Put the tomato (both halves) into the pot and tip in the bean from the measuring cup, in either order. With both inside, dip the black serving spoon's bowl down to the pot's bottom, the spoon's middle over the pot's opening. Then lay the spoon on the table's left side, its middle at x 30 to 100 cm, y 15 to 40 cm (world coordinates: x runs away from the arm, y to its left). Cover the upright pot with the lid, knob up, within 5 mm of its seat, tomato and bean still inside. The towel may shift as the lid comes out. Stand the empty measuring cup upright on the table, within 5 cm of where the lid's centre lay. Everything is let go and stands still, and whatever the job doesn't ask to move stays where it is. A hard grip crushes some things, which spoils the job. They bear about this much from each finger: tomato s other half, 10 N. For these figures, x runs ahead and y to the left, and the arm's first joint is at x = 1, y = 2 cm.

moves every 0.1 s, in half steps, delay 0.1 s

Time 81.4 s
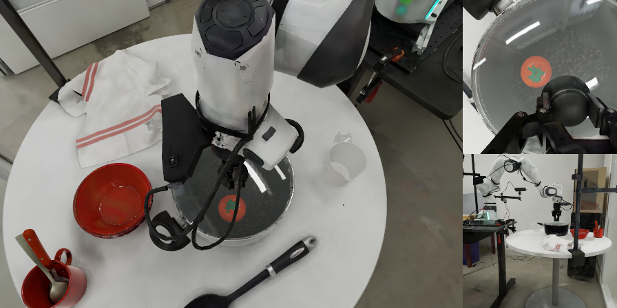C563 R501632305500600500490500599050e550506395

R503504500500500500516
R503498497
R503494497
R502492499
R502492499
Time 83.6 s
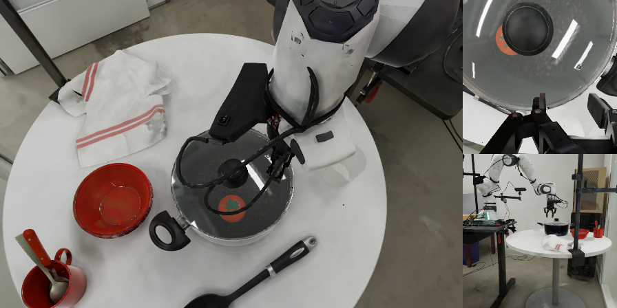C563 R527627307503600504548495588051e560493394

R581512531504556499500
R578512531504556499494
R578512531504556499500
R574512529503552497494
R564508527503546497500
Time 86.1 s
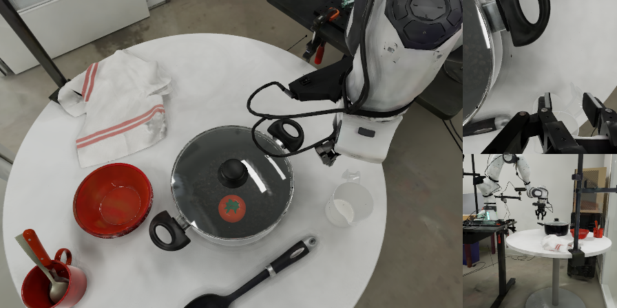C563 R554633314509600505591490541043e571486391

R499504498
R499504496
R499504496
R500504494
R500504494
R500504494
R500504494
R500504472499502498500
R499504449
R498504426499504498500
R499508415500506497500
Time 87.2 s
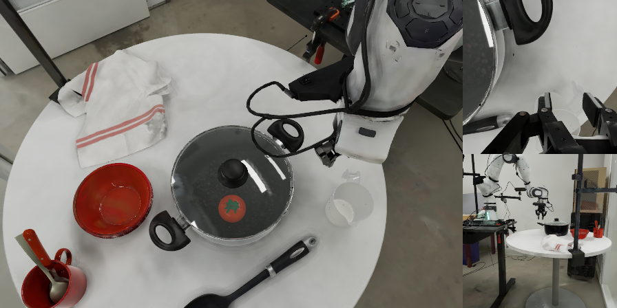C563 R554632310508600503591492541043e571487389

R500512416503508497500
R498514426505508496500
R494514437505508496500
R492514457506506498500
R492512465504504499500
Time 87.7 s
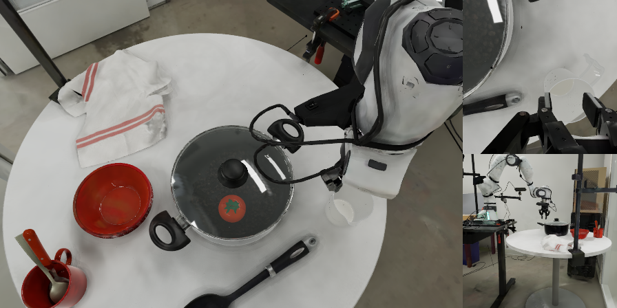C563 R554632298509600502592491538043e570491384

R491512471504504499500
R492510472504504499500
R494508474504504499500
R494508474504504499500
R495510475506504500500
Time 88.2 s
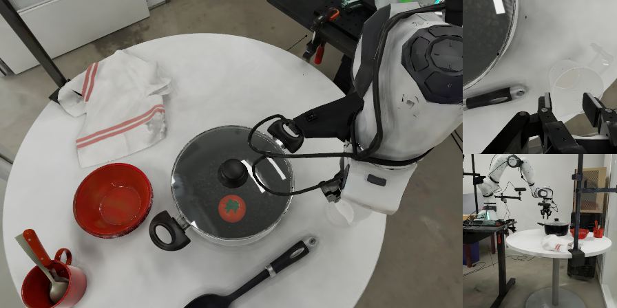C563 R554633294509600501592491538043e569494382

R495510475506504500500
R496510480506504500500
R496510485504504499500
R494510492504502499500
R493508495504502499500
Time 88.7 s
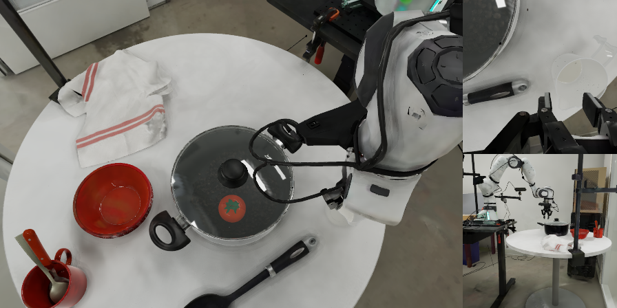C563 R554633291509600501593491537043e569495381

R495508497504502499500
R495508497
R496508495
R496506495
R499504496
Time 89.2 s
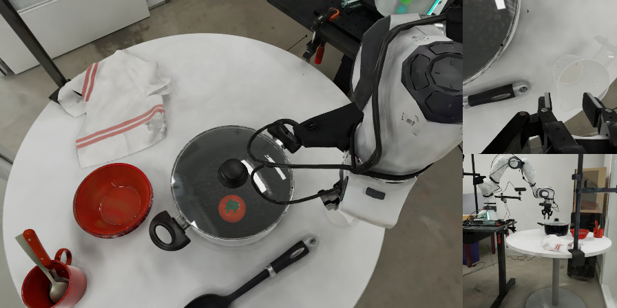C563 R553634291510599503593490536043e568496380

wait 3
R498498504
R498498504
R498498504
R498498504
R498498504
R500496503
R500524506501502502500
R501552507501504502500
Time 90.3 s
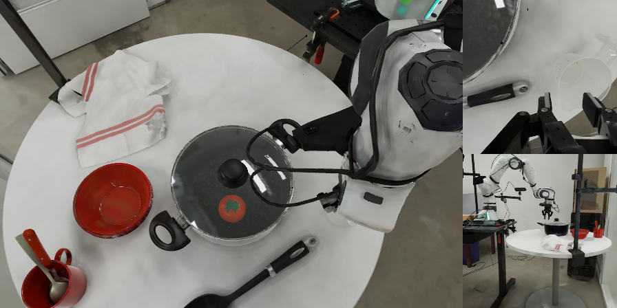C563 R553634291510599503593490535043e568498379

R504578507
R510598502
R509584495
R505560491
R501532486
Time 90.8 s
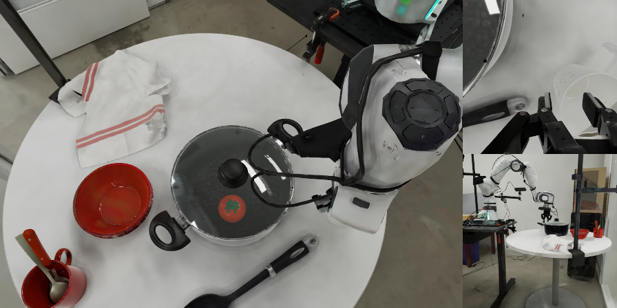C563 R554647294509599506593489534043e566503376

R497512484
R497504484
R497504487
R498506488496502501460
R499506490497502500460
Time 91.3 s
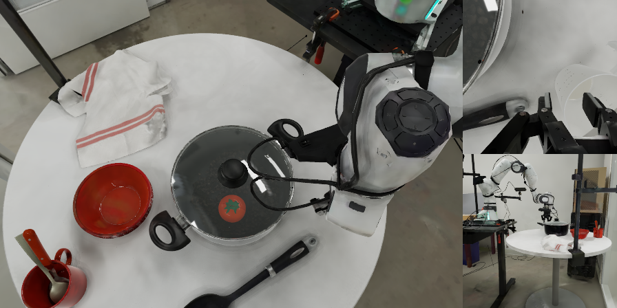C563 R554648293509599505594490534042e566505375

R499508493497502500460
R499506496499502498473
R500504497500500500488
hold
hold
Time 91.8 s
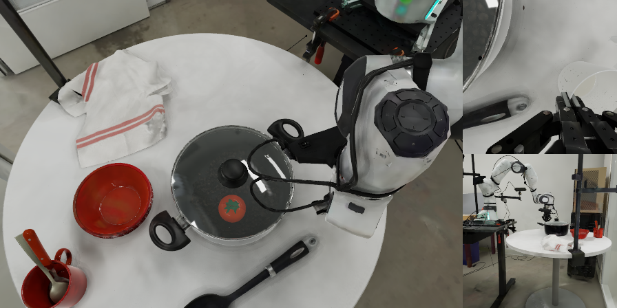C563 R554648292509600504594490533004e565504375

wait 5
R492458509
R484414518
R470374536
R458340556
R471366558
R472370578
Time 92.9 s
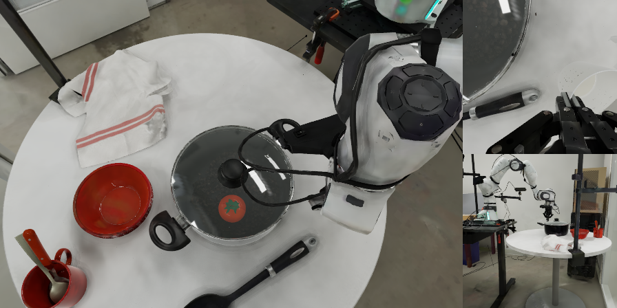C563 R546634292507600503595492532003e566498381

R475378589502496496497
R465380602500496494497
R455378611500496494497
R453398615502496496497
R456420613502496496497
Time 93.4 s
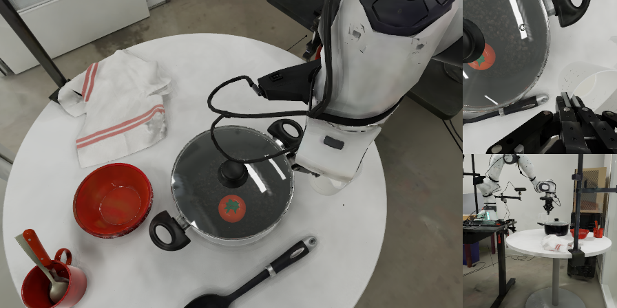C563 R535616303508600503595491531003e569487392

R465442605502494496497
R469460599500494497497
R467472598500494497497
R467478598500496497497
R464484598
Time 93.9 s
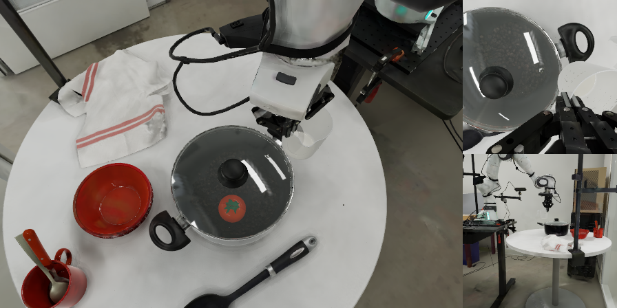C563 R523610318508600504595492531003e571482401

R462488597
R460490596
R459496594
R458500593
R460504589
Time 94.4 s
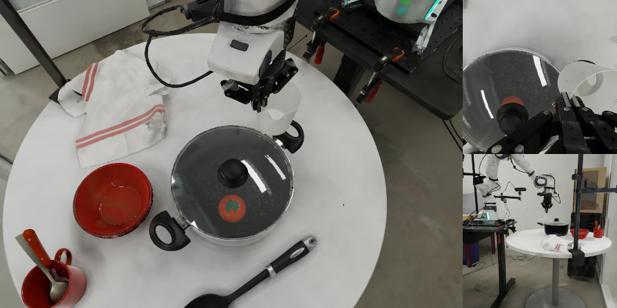C563 R511612332509600505595490531003e569482406

R459512584497496497497
R459520582496496498497
R459528576496494498497
R458536572496494498497
R455542571496494498497
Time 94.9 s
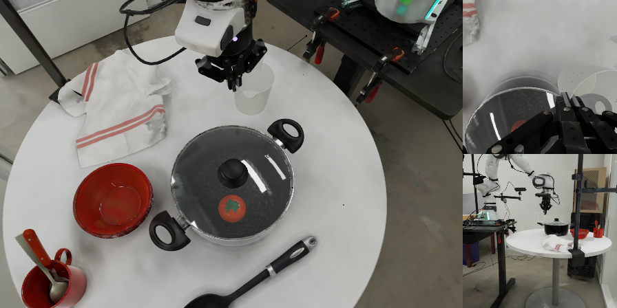C563 R501616346509599505595490531003e565483410

R453542568496494498497
R447542568496494498497
R443540566496494498497
R441538563496494498497
R439540561496494498497
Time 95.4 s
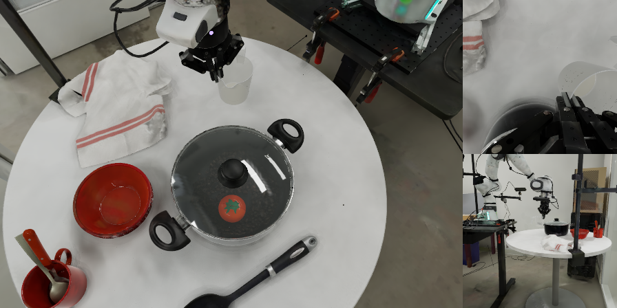C563 R491625359510599505595489530003e559487413

R438540563496494501497
R438540560496494501497
R439544559494494500497
R444546555496494498497
R449546551496494498497
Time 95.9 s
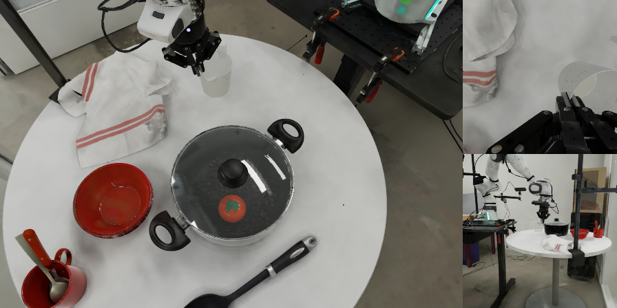C563 R481633370510599505595489530003e552494416

R460534536494494500497
R471534524496494501497
R479530515496494501497
R485528513496494501497
R488524510496494501497
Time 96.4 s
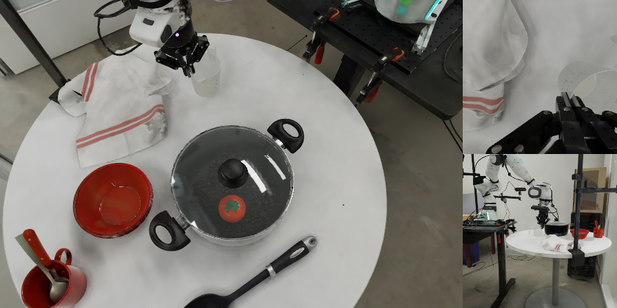C563 R476642375510599505595489530003e547500418

R488520510496494501497
R489514509496494501497
R489510509497494500497
R489510509497494500497
R489510509497494500497
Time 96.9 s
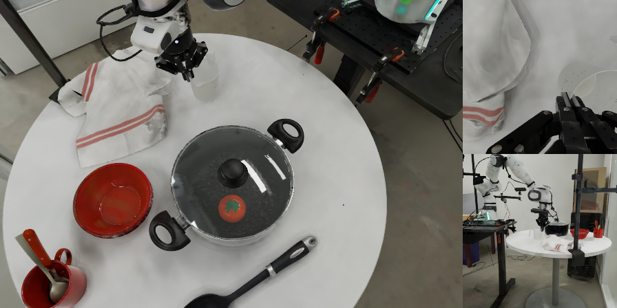C563 R474646376510599505595489530003e545504418

R491506508496494501497
R492502506496494501497
R494496505496494501497
R495492504496494501497
R495490504497494503497
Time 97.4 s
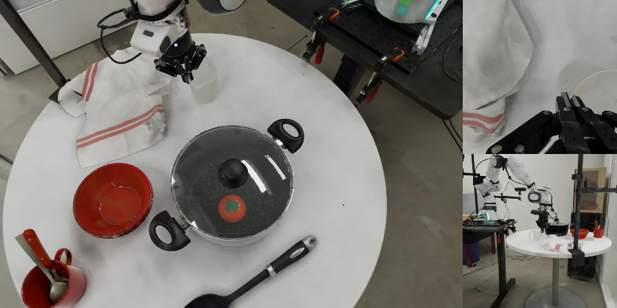C563 R474649377510599504595489530003e544506418

R495490504497494503497
R497490505497494500497
R500490506
R501492504
R504492502
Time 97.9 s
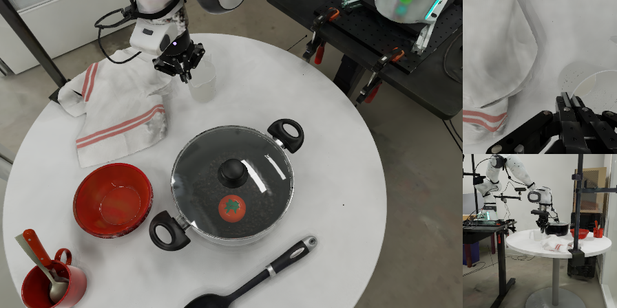C563 R473648378509600504594490533003e544506419

R506492498
R506492495
R507492496
R507494499
R507494502
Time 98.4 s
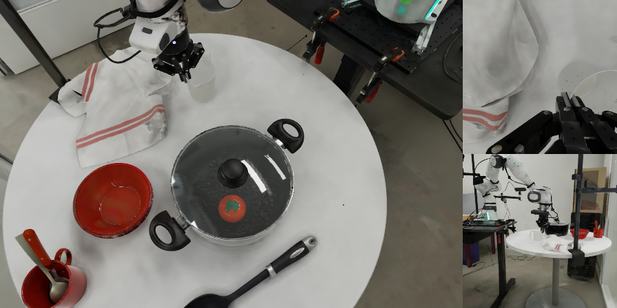C563 R472648377509600503594490534003e544505419

R507496502
R507498502
R508498501
R506500500
R506500500
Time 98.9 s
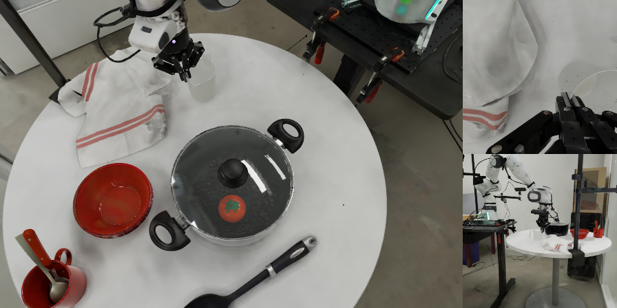C563 R473647377510599503594490533003e544505419

R506500500
hold
hold
hold
hold
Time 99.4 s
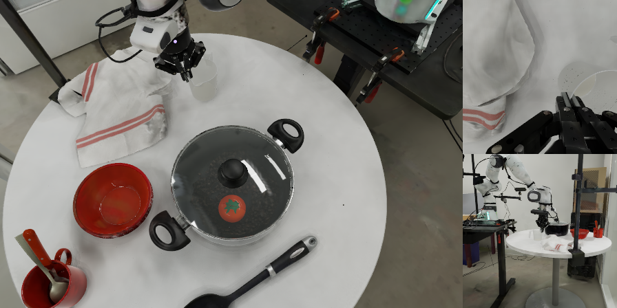C563 R474647377510599503594489533003e544505419

hold
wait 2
R497500500501500502530
R497500500501500502530
R497500500501500502530
R497502500501500502519
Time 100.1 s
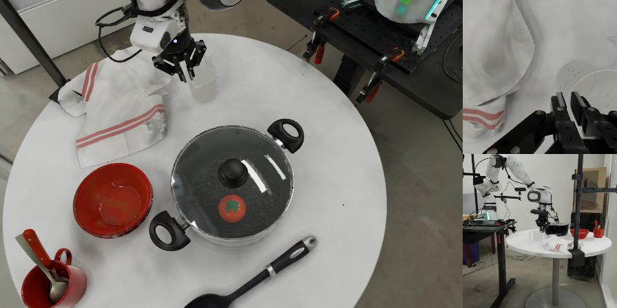C563 R474647377510599503594489533027e544505419

R497502500500500500507
hold
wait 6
R493454498
R489406496
R492362496500500500540
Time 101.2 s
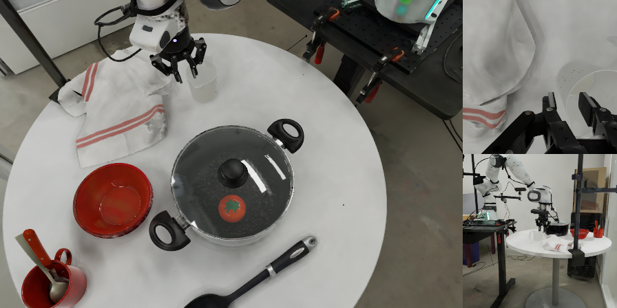C563 R473645377509600503594490533034e546502419

R497332500500500500540
R504370505502500499540
R514422507500498497540
R519474507500498497530
R519502505499498496517
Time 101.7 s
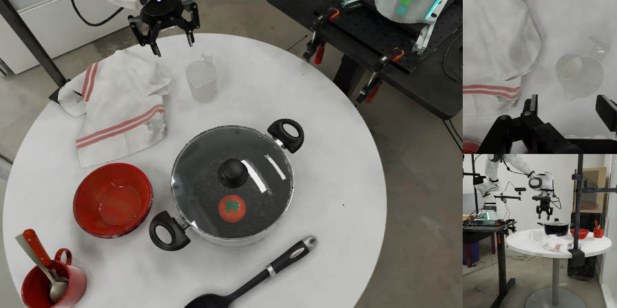C563 R470622376508600504594491533083e553493420

R517510504499500496505
R510506502
R504502502
hold
hold
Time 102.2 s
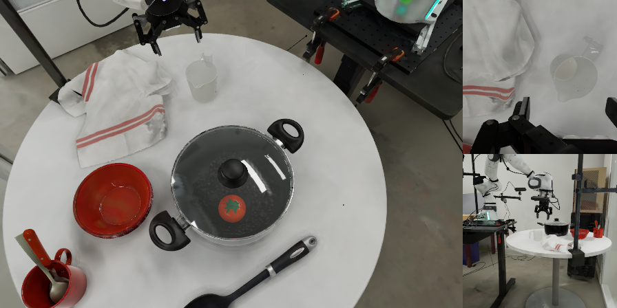C563 R472623377509599504594490533088e553492421

hold
hold
hold
hold
hold
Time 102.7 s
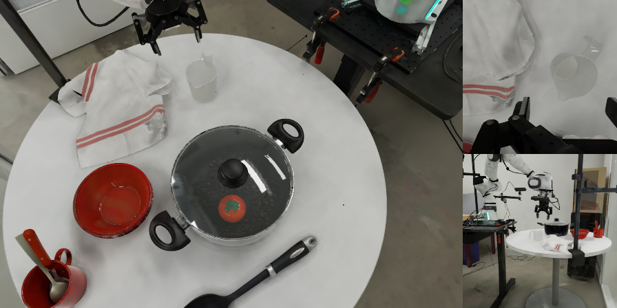C563 R472623377509599504594490533088e553492421

hold
hold
hold
hold
hold
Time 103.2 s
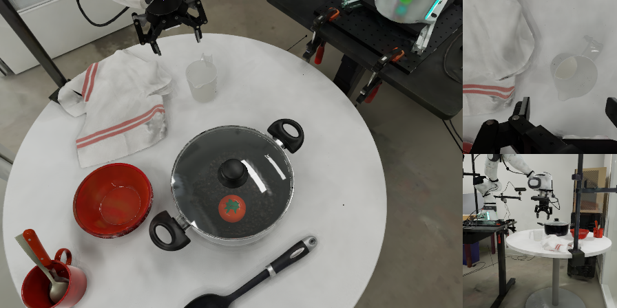C563 R472623377509599504594490533088e553492421

hold
hold
hold
hold
hold
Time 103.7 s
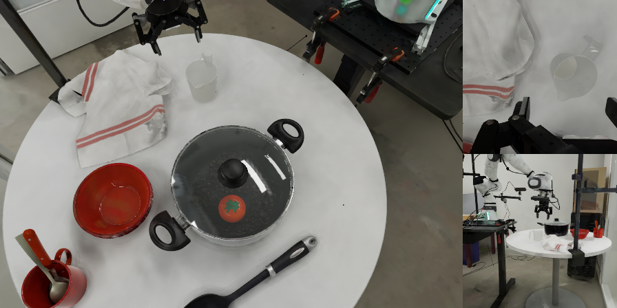C563 R472623377510599504594490533088e553492421

done
